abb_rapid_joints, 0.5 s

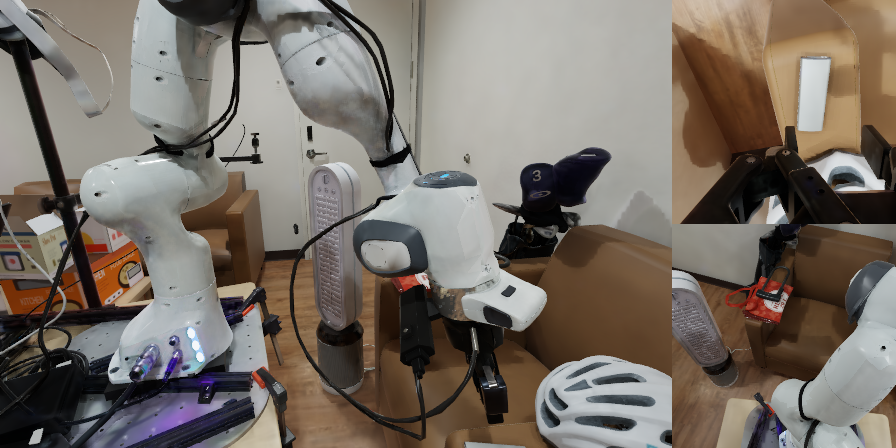R joints -42 21 4 -138 13 173 -25, 431 -338 114, 22 -10 -97, 43 91 0, 50. Camera 115 -637 517, 28 91 -30, 95 -31 -4
MoveAbsJ [-41.7,20.9,4.2,-138.3,12.5,172.9,-25.2], vmax, fine, tool0;
g_MoveTo 49.9;

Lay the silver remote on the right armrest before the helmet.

MoveAbsJ [-41.3,21.3,3.9,-138.2,12.6,173.1,-25.1], vmax, fine, tool0;
g_MoveTo 49.6;
